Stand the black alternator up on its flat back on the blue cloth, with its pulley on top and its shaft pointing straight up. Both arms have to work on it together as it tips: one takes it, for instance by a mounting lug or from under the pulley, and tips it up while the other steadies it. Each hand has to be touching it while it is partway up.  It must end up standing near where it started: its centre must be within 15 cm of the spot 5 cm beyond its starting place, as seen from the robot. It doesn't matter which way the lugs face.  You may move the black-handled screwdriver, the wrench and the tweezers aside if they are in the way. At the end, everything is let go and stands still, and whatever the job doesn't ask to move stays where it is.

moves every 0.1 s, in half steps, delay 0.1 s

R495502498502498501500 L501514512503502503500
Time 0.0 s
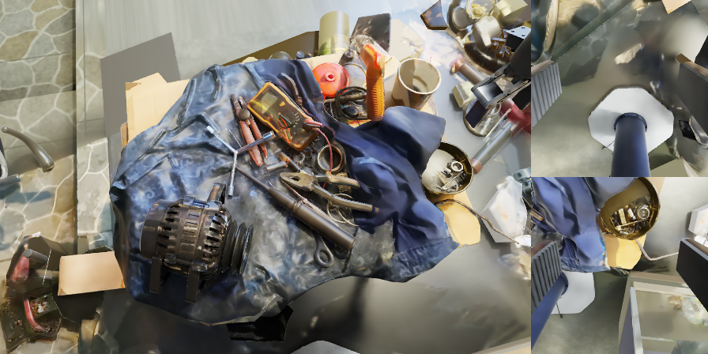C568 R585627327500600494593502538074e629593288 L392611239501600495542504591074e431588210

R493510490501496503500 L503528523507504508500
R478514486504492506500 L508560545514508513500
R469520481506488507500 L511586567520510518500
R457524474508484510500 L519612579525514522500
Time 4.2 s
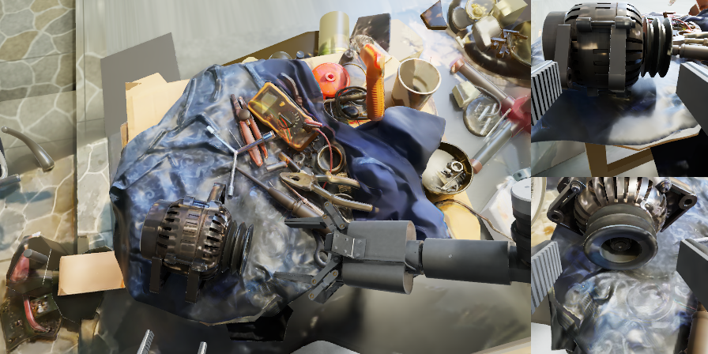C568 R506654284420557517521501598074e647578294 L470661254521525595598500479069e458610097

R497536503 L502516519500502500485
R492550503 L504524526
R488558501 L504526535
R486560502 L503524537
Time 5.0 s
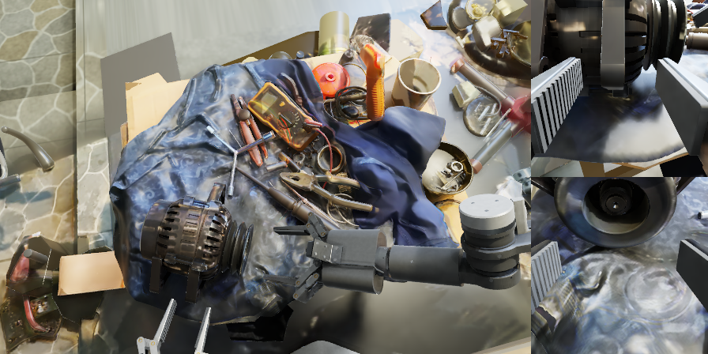C568 R501675286420558517521500598074e640588288 L472670266522525594597501477051e460615110

R477538503 L505510528
R479530502 L504508524
R487520500 L503506517
R491512500 L501502512
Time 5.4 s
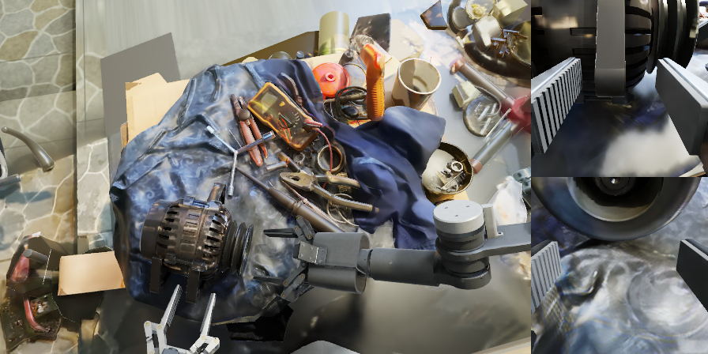C568 R497682287420558517521500598074e636592286 L473672271522525594597501477051e461617115

R496506500 L499500506
hold
hold
hold
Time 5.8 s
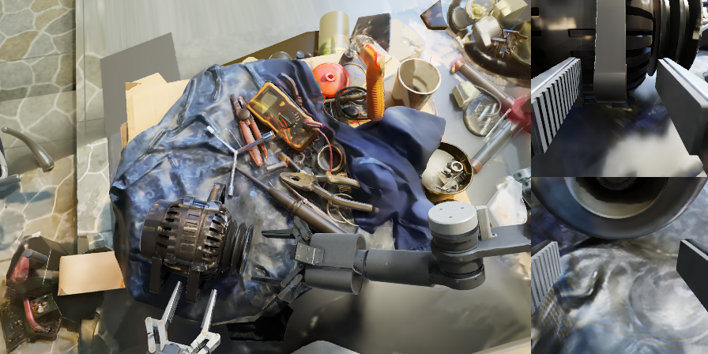C568 R497682287420558517521500598074e635593285 L473672272522525594597501477051e461617116

R491504500502502501500 L495502502501500498460
R484508501 L491504505499500497460
R476512500 L494502504498500499460
R472514505 L497500501500500500479
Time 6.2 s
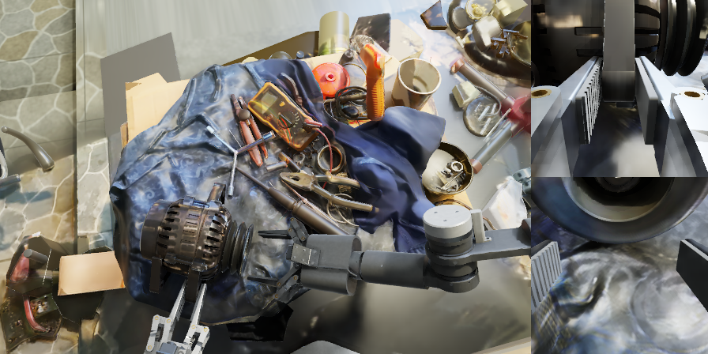C568 R494684287420557518522500598074e632594284 L472672272522525594597500478018e460617116

R472506505 L498500499500500500483
R477502503 L500500500500500500483
R488492501499500497500 L505498498501500498483
R501488498 L510498498500500496490
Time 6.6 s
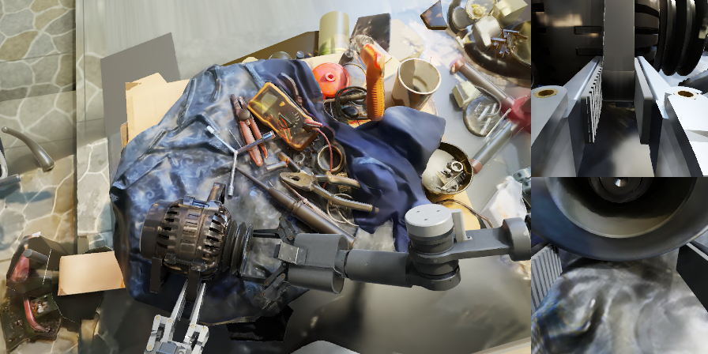C568 R490686288421558518523500597074e628594284 L472672272522525594597500478018e460617116

R512484499500500496500 L527496495498500490490
R522482495499500493500 L539492491496500485490
R526478496499500488500 L542490490495500478490
R526476496498500486500 L539490491496500474490
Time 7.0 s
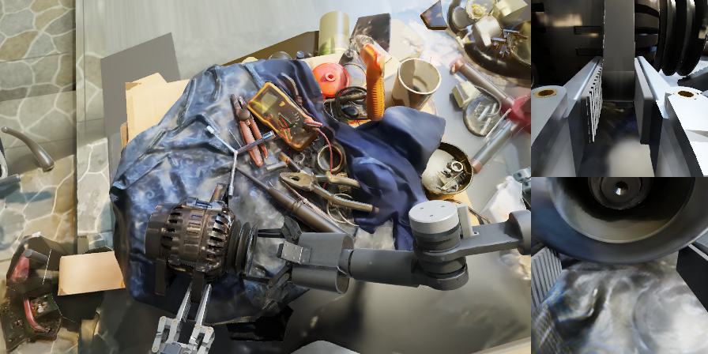C568 R495683287425563518524501597074e628589289 L477671271523525594597491478018e460617115

R521470497498498486500 L532490493495500472490
R521468498498498486500 L529490494494500471490e469504495
R515462500498498486500 L525482494494502471490e456504495
R512456499499498484500e479446537 L521476497493502468490
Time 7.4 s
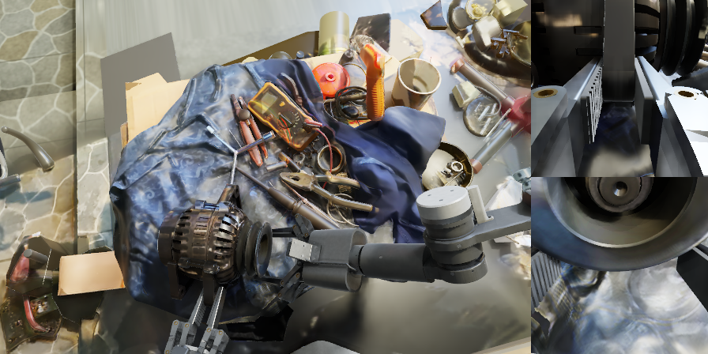C568 R501678286433573515524501597075e625579297 L482670270528524593594471479018e455617114

R502450501499498484500 L510476498492502464490
R492448503497500483500 L502474501493500462490
R480448506498500481500 L488476503493500462490
R468446507498498481500 L478478505491500461490
